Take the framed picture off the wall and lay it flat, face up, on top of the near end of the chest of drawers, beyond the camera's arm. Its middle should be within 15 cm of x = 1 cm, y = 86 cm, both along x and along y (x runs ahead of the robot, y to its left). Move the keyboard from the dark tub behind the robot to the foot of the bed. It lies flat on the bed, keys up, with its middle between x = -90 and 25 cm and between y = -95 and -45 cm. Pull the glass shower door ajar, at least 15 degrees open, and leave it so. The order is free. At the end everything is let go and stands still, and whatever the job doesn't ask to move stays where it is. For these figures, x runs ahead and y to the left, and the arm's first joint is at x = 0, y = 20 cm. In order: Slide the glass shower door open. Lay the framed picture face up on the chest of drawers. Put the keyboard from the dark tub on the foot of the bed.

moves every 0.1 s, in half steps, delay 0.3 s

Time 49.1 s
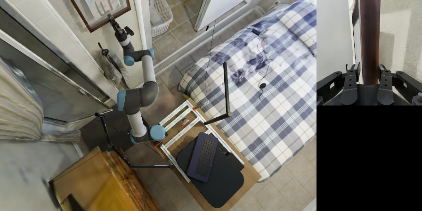C577 R425700436474406521442532575030

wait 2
R502496495503500503490
R507492491506500504490
R514486482509500507490
R519482476512500508490
R519484476512500508490
R529476463514502514490
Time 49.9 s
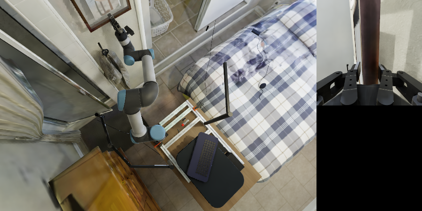C577 R426698435476405519442530576029

R538470453517502517490
R553456437518504523490
R564446422517504528490
R552456435513504523475
R537470451508502516476
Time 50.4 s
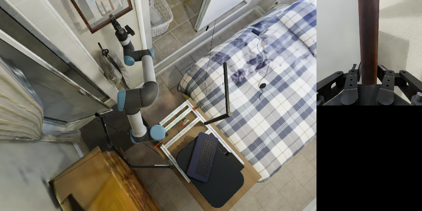C577 R430694430482403513441521578026

R521484471506500510476
R509496486502500506477
R503502492501500504478
R500504496501500502479
R499506498500500500479
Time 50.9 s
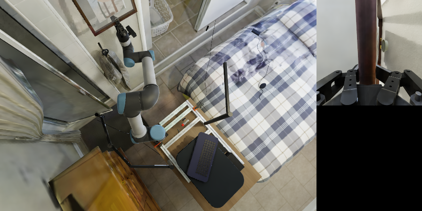C577 R437688423491401507440511580021

R498506501
R498504501
R497502503499500498481
R500500500500500500487
R500500500500500500490
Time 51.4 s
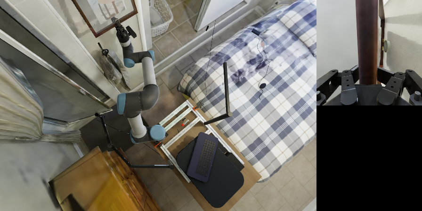C577 R437689422492401507440510580012

R500500500500500500490
R500500500500500500490
hold
R520478475503502507490
R540456448506502517490
R559436426511504524490
R574422407513504529490
R581418398518502530491
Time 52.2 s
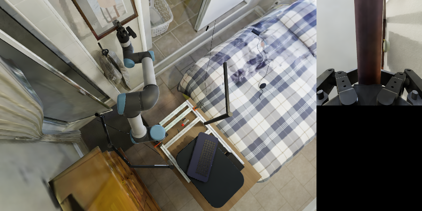C577 R438688421493400507440509580010

R584416395522502528491
R584418395525502525493
R584420395526502522494
R500500500500500500500
R500500500
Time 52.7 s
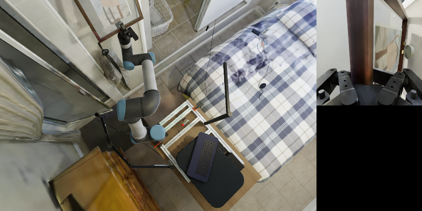C577 R448677407507400499441495581003

R486514518
R486516520
R492510514
R497506510
R514492492503500503497
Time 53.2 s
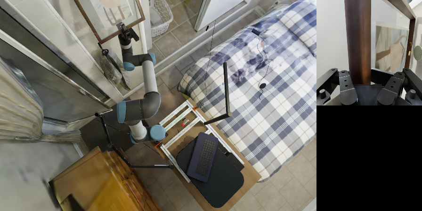C577 R449676406508400498441494580003

R533476474507502508497
R547460454513502512497
R558448439518502514497
R547454445516502513497
R537464456513502510497
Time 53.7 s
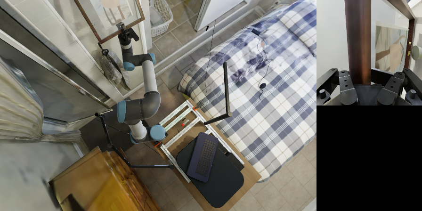C577 R450676405509400498441493581003

R525476469508500505497
R515484479506500504497
R511488485
R510490487
R509492490
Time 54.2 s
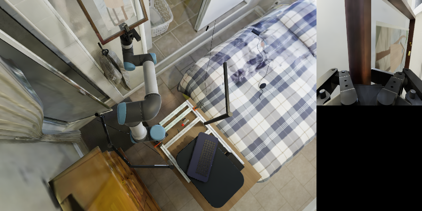C577 R455671400513401492442486580003

R505494492
R503496497
hold
hold
hold
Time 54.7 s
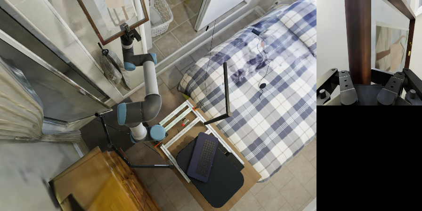C577 R456670398514402490442484580003

hold
R490500497
R469494482497496499497
R438486455497492499497
R398476419497486497497
R359466379497480497497
R329458334495472498497
R361466361497478497497
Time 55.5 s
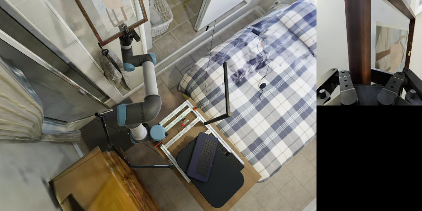C577 R452669395514401491441484579003

R349462325495472498497
R343460286496468495497
R376468323497474497497
R369466276496468495497
R376466235496464495497
